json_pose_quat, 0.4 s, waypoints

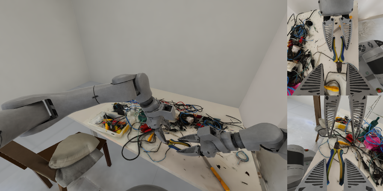R 274 -165 97, 40 64 -65, 92 -30 27, 55. L 307 -95 146, 9 -43 -90, -88 40 -28, 71. Base. Camera -118 24 617, 87 0 -49, 0 -100 0
{"right": {"position": [0.274, -0.165, 0.097], "rotation": [0.133, -0.703, -0.576, -0.395], "gripper": 0.055}, "left": {"position": [0.307, -0.095, 0.146], "rotation": [0.078, 0.507, -0.832, 0.213], "gripper": 0.071}, "base": [0.000, 0.000, 0.000]}

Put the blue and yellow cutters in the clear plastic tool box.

{"right": {"position": [0.275, -0.165, 0.098], "gripper": 0.014}, "left": {"position": [0.297, -0.118, 0.093], "rotation": [0.077, 0.516, -0.827, 0.210], "gripper": 0.070}}
